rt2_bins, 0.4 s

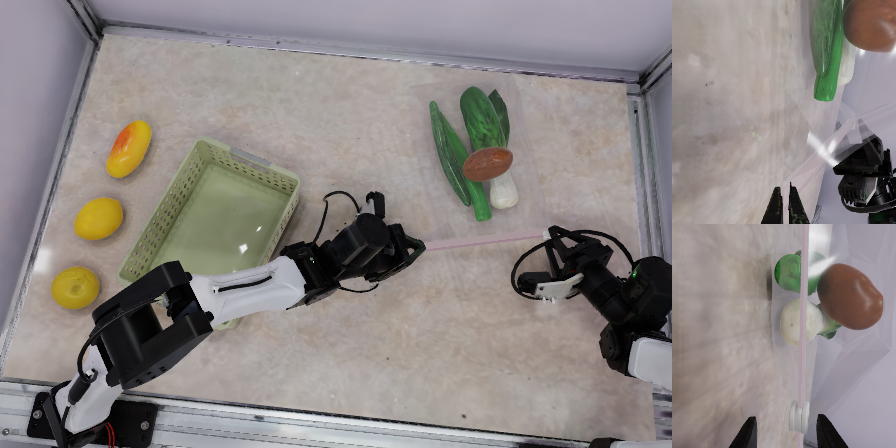R 373 -347 56, 79 47 -40, 37 15 92, 35. L 334 -110 54, 37 -78 -51, 22 -46 86, 4. Camera 71 20 920, 32 2 -95, 10 -100 1

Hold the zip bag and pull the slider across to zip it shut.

0 121 119 135 127 127 125 159 126 128 126 129 129 124 255
